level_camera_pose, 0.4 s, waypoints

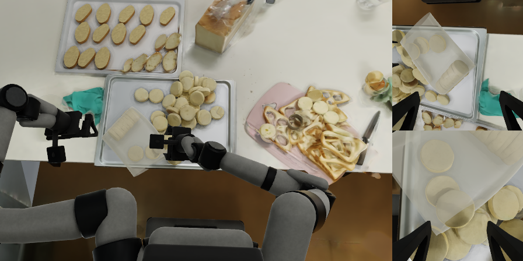R -82 1137 362, -56 80 23, 4 -25 97, 60. L -321 1002 348, 32 95 -1, -95 32 3, 89. Camera 1204, 1 94 34, 100 -1 0
R480784340444580523504475597060 L420751337532595499405532503089

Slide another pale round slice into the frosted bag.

R474792341444579523504475597061 L420751337532595499405532504089
